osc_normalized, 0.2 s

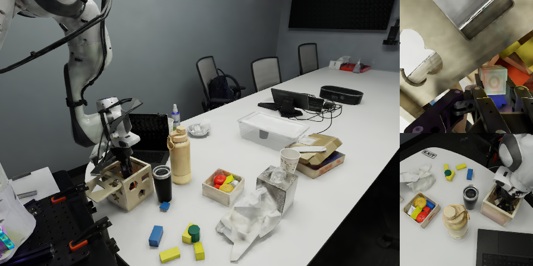R 389 136 81, 4 -17 -99, 44 89 -13, 29. Camera 116 -632 675, 57 69 -45, 76 -65 -2

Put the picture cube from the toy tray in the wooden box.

[0.002, 0.003, 0.000, 0.005, -0.004, -0.002, 0.05]
